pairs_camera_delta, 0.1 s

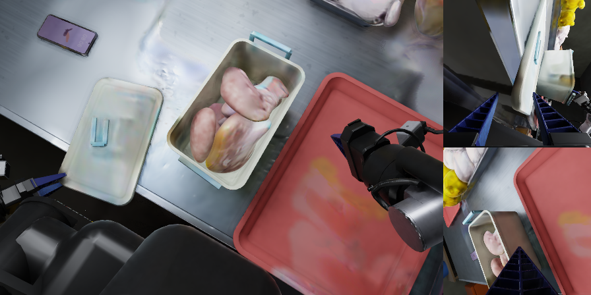R 237 -22 696, -15 -40 90, 42 80 43, 0. L -429 85 905, 77 -42 48, 32 -39 -86, 62. Camera 914, 0 -20 -98

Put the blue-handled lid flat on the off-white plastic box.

R: position x=+0 y=+0 z=+0 rotation rx=+0.0 ry=+0.0 rz=+0.1 | L: position x=+16 y=-10 z=+2 rotation rx=+1.0 ry=+1.9 rz=-0.3
